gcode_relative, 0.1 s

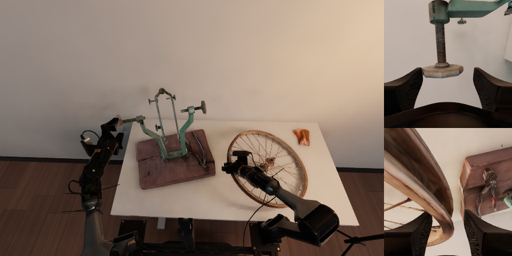R 295 -177 120, 59 22 -78, -4 97 24, 42. L 377 300 402, 96 -19 -22, -22 3 -97, 72. Camera -93 33 1041, 57 -4 -82, -9 -100 -2

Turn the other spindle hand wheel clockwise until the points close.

T1 G91 G1 X0.7 Y0.1 Z-1.0 A0.0 B0.0 C0.0 S41.6
T2 G91 G1 X1.9 Y-0.2 Z-0.3 A0.0 B0.0 C0.0 S72.6
